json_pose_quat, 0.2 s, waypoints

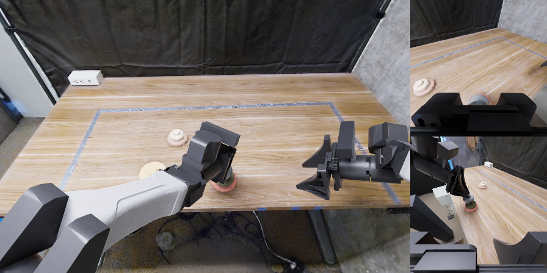R 327 -223 121, 44 76 -48, 87 -50 0, 74. L 384 -7 94, 72 -47 -51, -55 -83 0, 22. Camera 15 49 626, 68 -2 -73, -4 -100 -1
{"right": {"position": [0.327, -0.223, 0.121], "rotation": [0.257, -0.745, -0.428, -0.442], "gripper": 0.074}, "left": {"position": [0.384, -0.007, 0.094], "rotation": [0.141, 0.833, -0.252, 0.472], "gripper": 0.022}}

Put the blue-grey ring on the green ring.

{"left": {"position": [0.388, -0.015, 0.089], "rotation": [0.142, 0.834, -0.255, 0.467], "gripper": 0.000}}
